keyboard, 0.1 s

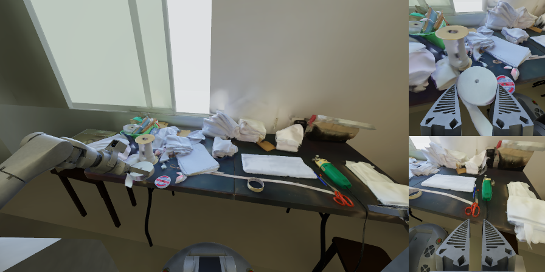R 671 508 383, -5 70 71, 100 0 7, 37. L -335 506 590, 24 75 62, 93 0 -36, 113. Base. Camera 592, 0 46 89, 100 0 0

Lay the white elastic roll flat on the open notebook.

R> x1 L> d5 f2 w3 x6
